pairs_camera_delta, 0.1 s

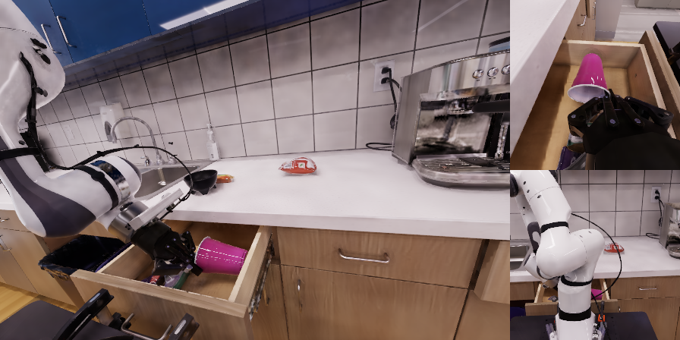R -141 243 438, 79 61 5, -18 31 -93, 7. Camera 245, -13 -95 -30

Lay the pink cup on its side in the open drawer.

position x=-2 y=+9 z=+9 rotation rx=+1.8 ry=+0.3 rz=+1.6 grip=-7
